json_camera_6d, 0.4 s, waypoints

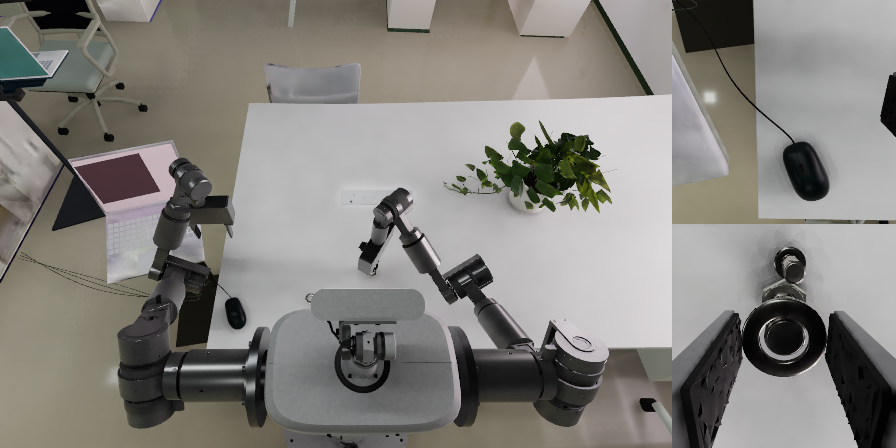R 127 137 1285, 0 51 86, 50 -74 45, 36. L -387 30 1199, -1 53 85, 100 -2 3, 94. Camera 1249, 0 -52 -85
{"right": {"position": [0.127, 0.137, 1.285], "rotation": [-0.866, -0.429, 0.256, 0.500, -0.742, 0.446], "gripper": 0.036}, "left": {"position": [-0.387, 0.030, 1.199], "rotation": [-0.033, -0.850, 0.525, 0.999, -0.024, 0.025], "gripper": 0.094}}

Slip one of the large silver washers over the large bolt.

{"right": {"position": [0.127, 0.139, 1.288], "rotation": [-0.866, -0.428, 0.258, 0.500, -0.743, 0.445], "gripper": 0.000}, "left": {"position": [-0.387, 0.030, 1.199], "rotation": [-0.033, -0.851, 0.525, 0.999, -0.024, 0.025], "gripper": 0.094}}
